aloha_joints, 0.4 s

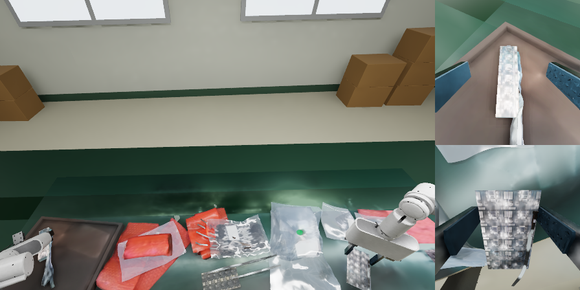R joints -30 41 -8 -76 76 56 58, 352 -502 77, 1 0 -100, -44 -90 0, 71. L joints -83 -89 65 -93 5 42 -11, 415 711 84, 61 38 -70, 53 -85 0, 94. Torso joints 368. Base. Camera 58 2 879, 75 1 -66, 0 -100 -1
[-1.456, -1.559, 1.141, -1.615, 0.084, 0.725, -0.200, 1.00, -0.528, 0.708, -0.133, -1.320, 1.330, 0.971, 1.014, 0.76, 0.368, 0.000, 0.000, 0.000]

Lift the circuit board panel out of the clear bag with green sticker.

[-1.456, -1.559, 1.141, -1.615, 0.084, 0.725, -0.200, 1.00, -0.488, 0.683, -0.136, -1.367, 1.337, 1.006, 1.029, 0.63, 0.368, 0.000, 0.000, 0.000]
